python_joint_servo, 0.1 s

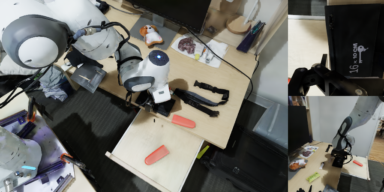R joints -2 41 -11 -116 18 157 45, 557 -148 15, -1 -1 -100, 94 33 -1, 87. Camera 231 -433 931, 30 34 -89, 74 -67 0
arm.servo_j([-0.027, 0.716, -0.198, -2.030, 0.308, 2.735, 0.786])
arm.gripper.move(0.087)

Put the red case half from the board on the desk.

arm.servo_j([-0.029, 0.716, -0.193, -2.030, 0.315, 2.735, 0.779])
arm.gripper.move(0.088)
